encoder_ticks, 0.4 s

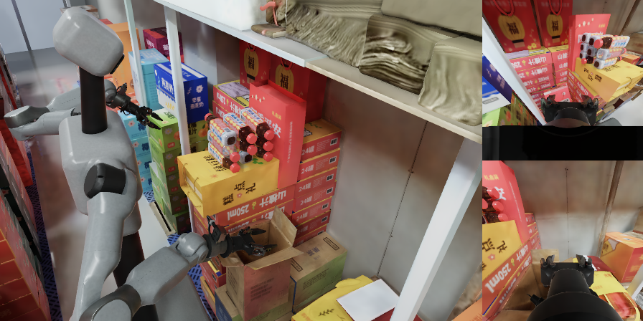R joints -98 36 27 127 50 -1 29, 465 -292 500, 95 5 -32, 4 -100 -4, 75. L joints 134 -50 -113 -123 -51 35 50, 287 456 645, 75 -30 -60, -36 -93 1, 89. Camera -7 -1054 1428, 36 75 -55, 90 -43 0
930,2460,2357,3491,2615,2031,2383,75,3578,1483,763,653,1465,2451,2614,89

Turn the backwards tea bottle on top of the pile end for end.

948,2468,2337,3499,2607,2018,2397,74,3578,1483,763,653,1465,2451,2614,89
